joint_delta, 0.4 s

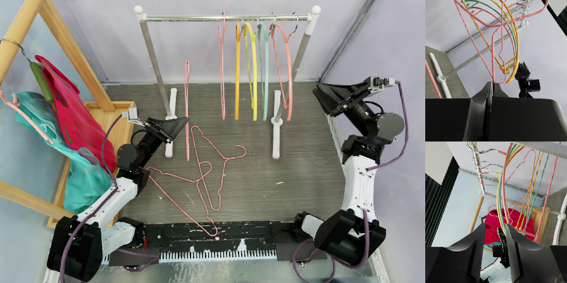R joints -28 70 58 39 -61 101, 336 -291 437, 79 57 22, 31 -7 -95, 31. L joints -19 67 31 58 21 -73, 314 103 330, 71 -62 33, -50 -12 86, 3. Camera -86 28 947, 46 -2 -89, -3 -100 1

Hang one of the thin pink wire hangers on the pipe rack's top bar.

R500500500500500500501 L457559647471477458497
